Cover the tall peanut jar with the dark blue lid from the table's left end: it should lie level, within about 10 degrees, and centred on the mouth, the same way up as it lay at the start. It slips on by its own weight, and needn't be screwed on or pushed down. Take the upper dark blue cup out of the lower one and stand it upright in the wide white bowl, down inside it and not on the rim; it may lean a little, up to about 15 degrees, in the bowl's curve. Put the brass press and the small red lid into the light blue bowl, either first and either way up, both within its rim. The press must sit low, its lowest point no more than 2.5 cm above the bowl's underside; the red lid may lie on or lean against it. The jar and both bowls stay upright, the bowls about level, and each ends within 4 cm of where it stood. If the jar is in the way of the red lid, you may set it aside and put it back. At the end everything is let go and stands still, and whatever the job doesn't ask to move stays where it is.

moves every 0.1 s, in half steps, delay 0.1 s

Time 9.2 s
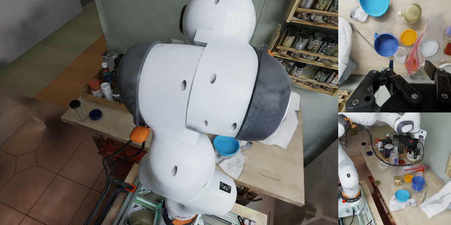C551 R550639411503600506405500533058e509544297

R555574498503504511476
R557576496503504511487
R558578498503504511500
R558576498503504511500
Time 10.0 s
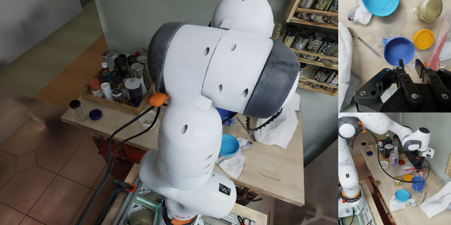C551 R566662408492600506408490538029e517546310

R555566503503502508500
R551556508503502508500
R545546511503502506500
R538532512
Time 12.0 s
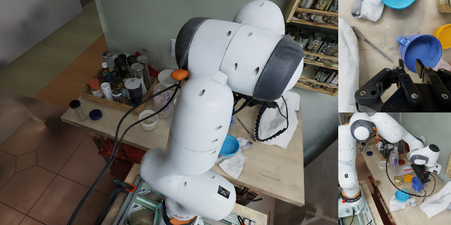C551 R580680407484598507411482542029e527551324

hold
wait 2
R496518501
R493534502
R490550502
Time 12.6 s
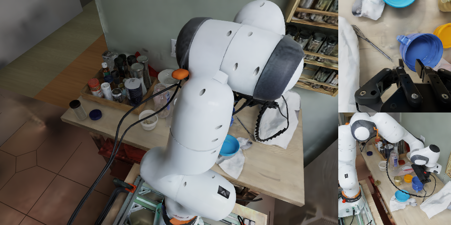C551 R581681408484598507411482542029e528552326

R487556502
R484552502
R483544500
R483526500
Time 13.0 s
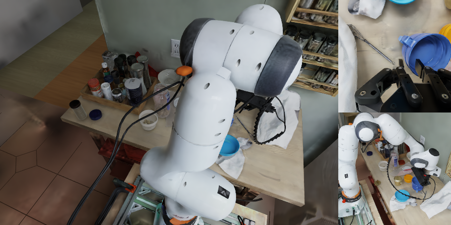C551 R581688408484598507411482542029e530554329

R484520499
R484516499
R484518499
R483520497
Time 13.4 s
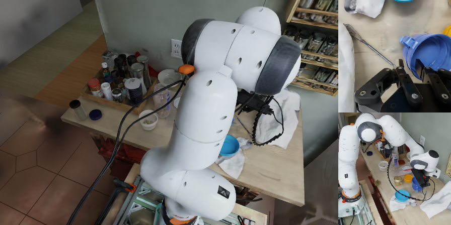C551 R580691409484598507411482542029e531555331

R483522497
R483520497
R483514497
R486508497
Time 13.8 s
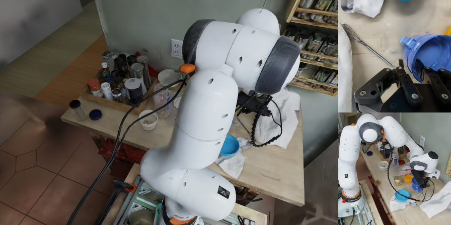C551 R580694409484598507411482542029e531556332

R486502497
R486500497
R486500497
R486500497
R487500496
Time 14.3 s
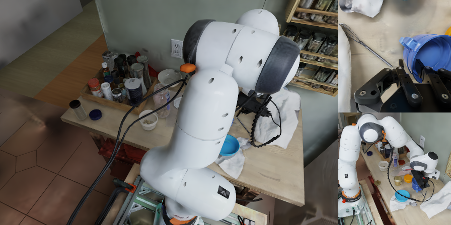C551 R580695409484598507411482542029e531556333

R490498496
R493496496
R497494497
R497492497
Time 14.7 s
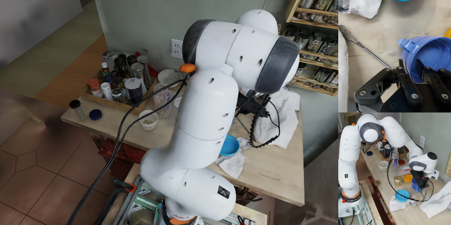C551 R578695409484598507411483541029e531556333

R499494499
R499496499
hold
hold
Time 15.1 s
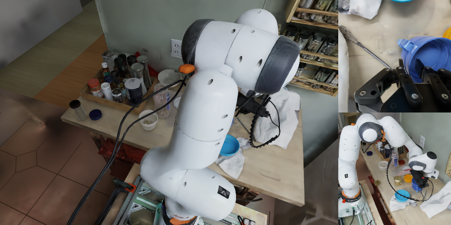C551 R578694408484598507411482541029e531555332

hold
hold
R501502501500502500470
R501502501500502500470
R501502501500500500473
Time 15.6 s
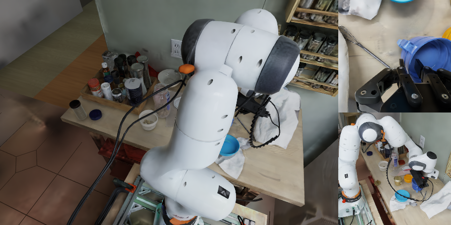C551 R578694408484598507411482542016e531555332

R501502501500500500483
R501502501500500500493
R500502500500500500495
R500502500500500500495
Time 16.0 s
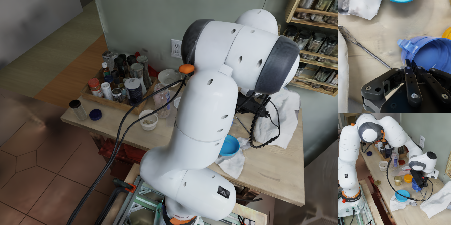C551 R578694408484598507411482542004e530555331

R500502500500500500495
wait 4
R500476500
R500448500
R500402500
R500362497497502500495
R492334500497506500495
R485324504496508499495
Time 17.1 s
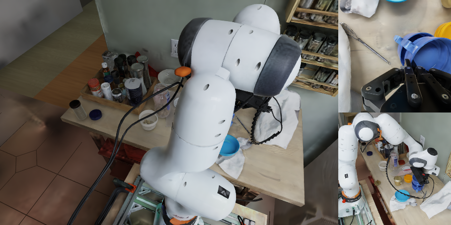C551 R578681410484598509411482542004e527552326

R465360519496510499495
R450398532494510500495
R440432542493510499495
R459464530492506500495
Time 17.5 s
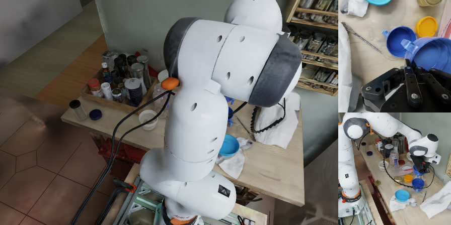C551 R572664415484598512413481546004e522548318

R458482535492504500495
R458494540492506500495
R450500552493506499495
R461500543493504499495
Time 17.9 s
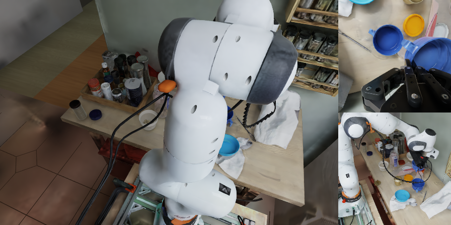C551 R562662422484598511415480549004e520548318

R460506550494504497495
R461510557494506497495
R454512567496506496495
R467510557496506496495
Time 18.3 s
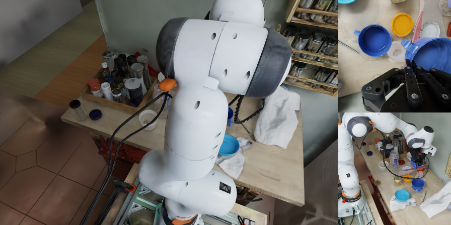C551 R555663427483598511416480551004e520549321

R464512560496506496495
R464514563496506496495
R457514570497506494495
R468510558497504494495
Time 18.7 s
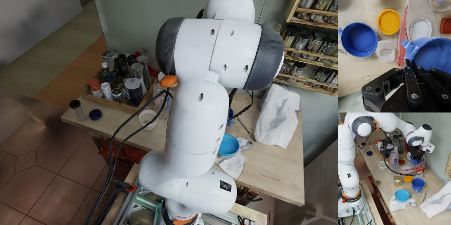C551 R546665435483598510418480553004e519550326

R464512560497504494495
R463512564497506494495
R454514573499506496495
R467512560499504496495
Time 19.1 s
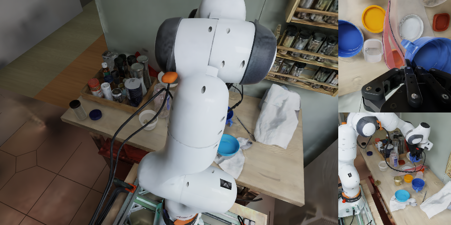C551 R537667444484598511419481555004e519553332

R464514563497504497495
R461514566496506496495
R456516574497506494495
R466512561497506494495
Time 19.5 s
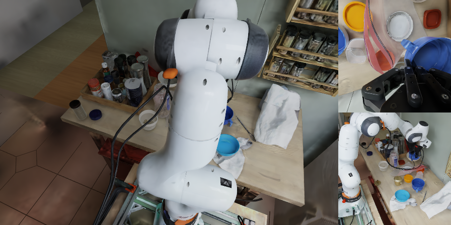C551 R530669450484598511420480556004e518555337

R463516564499506496495
R461518568499506496495
R454520576499506496495
R466516564499506496495
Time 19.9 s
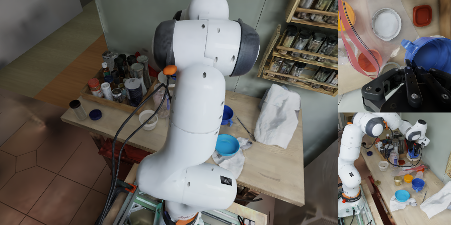C551 R520672459484598511421481559004e517559343

R466526564499506496495
R470530560499506496495
R473534560499506496495
R475532554499506496495
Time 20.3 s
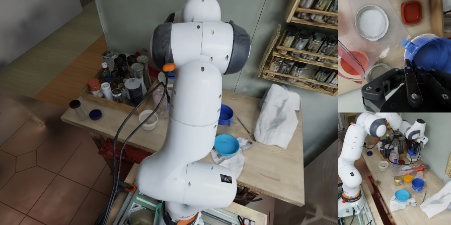C551 R513676465484598511423481561004e515563349

R484526546499506496495
R494524538499504496495
R500522531499504496495
R506520525500504494495
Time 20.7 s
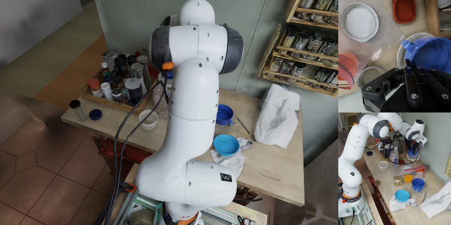C551 R509680469484598511424481562004e514567353

R506520523500504494495
R506518520
R506518520
R507516518
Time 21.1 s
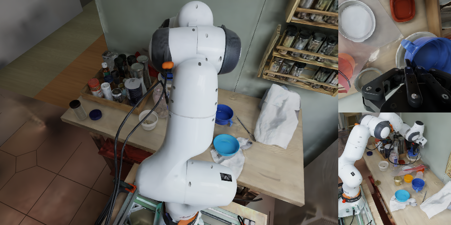C551 R508683471485598511425481563004e514569355

R507514518
R510508515
R510504515
R512500514
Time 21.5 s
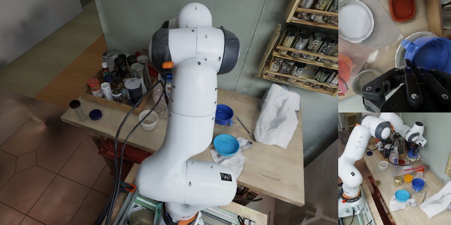C551 R508686471485598511425481563004e514570356

R512498514
R511498511
R511500511
R510500510
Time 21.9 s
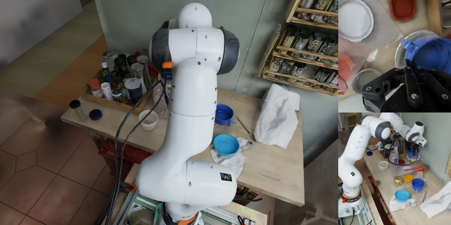C551 R508685472486598512425481563004e514570356

R506502506
R504502501
hold
R501498496
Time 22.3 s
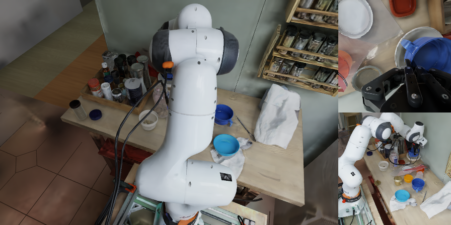C551 R509686473487598512425482563004e514571357

R501498496
R500496494
R501498496
R501498496
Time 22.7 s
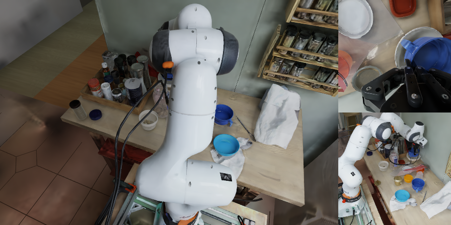C551 R509686473487599511425483563004e514571357

R501498496
hold
hold
hold
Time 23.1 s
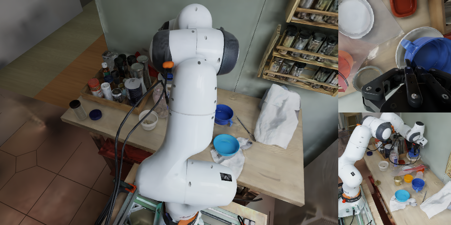C551 R509685473487598511425483563004e514571357

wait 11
R499518499
R499530499
R499538501
R499534507
R499534513
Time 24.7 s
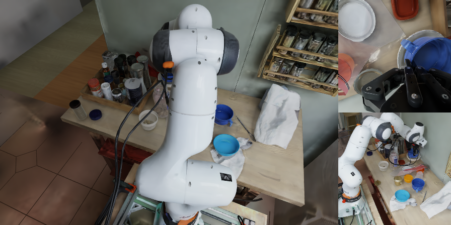C551 R509688471487599509425484564004e514572358

R500532517
R499532518
R500534520
R499534521
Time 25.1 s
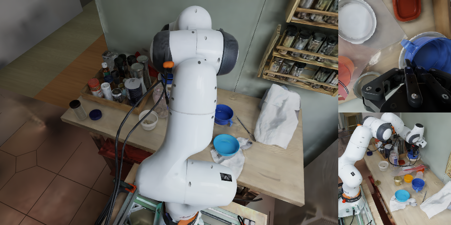C551 R509691471487599509425484564004e514573359

R499534521
R500530520
R500522520
R500518520
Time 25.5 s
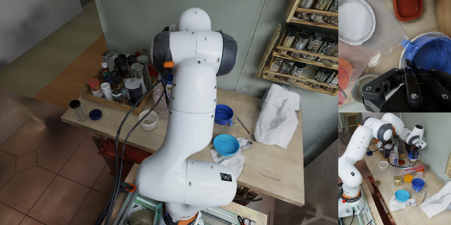C551 R509693471487599509425484564004e514574359

R499516518
R499514518
R499514518
R500514517
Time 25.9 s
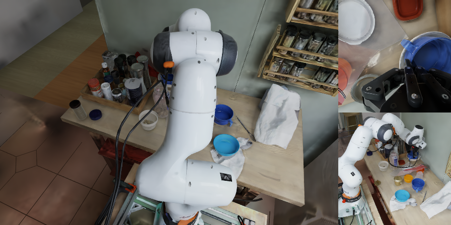C551 R509694471487599510425484564004e514574360

R502510513
R502504510
R500498508
R500496506
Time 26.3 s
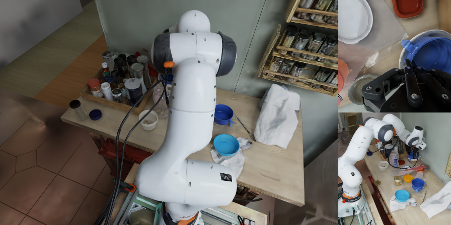C551 R509696473487599511425483564004e514575361

R500496503
hold
hold
hold
R499500499499500501514
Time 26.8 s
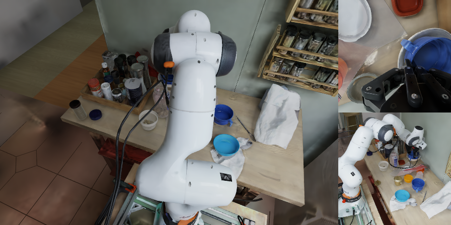C551 R509695473487598512425482563004e514576361

R499500499499500501511
R499500499499500501511
hold
R499502496
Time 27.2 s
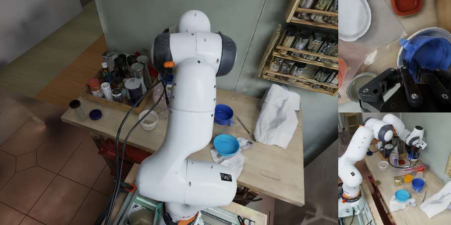C551 R509695474487598512425482563015e514576361

R499502496
hold
hold
hold
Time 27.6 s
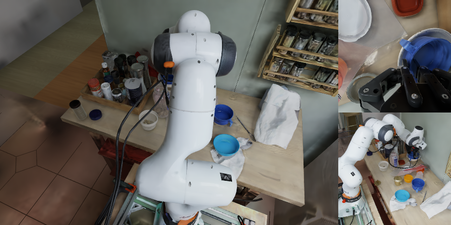C551 R509695473487598511424483563015e514576361

hold
hold
hold
hold
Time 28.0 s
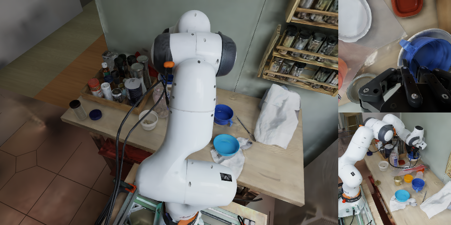C551 R508695473486598511425483563015e514576361

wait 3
R504474496
R507450493
R508442486500490497500
R505440477500478497500
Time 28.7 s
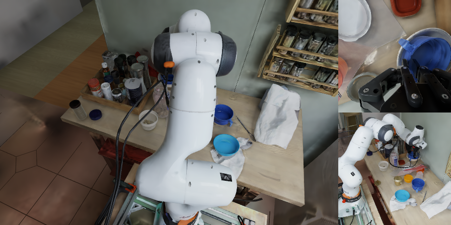C551 R509693474486598511424482563015e514575360

R504452473501464496500
R501466470501456496500
R500478469503450494540
R499484466501448493540
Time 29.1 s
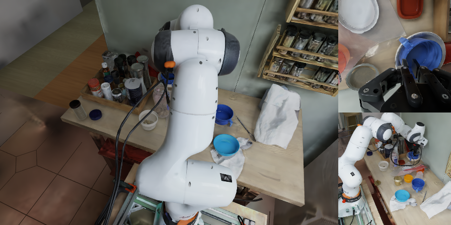C551 R508686472484598509413482546018e515572358

R501486465503446491540
R501486462503446491540
R501486462504446490540
R502484460504446490540
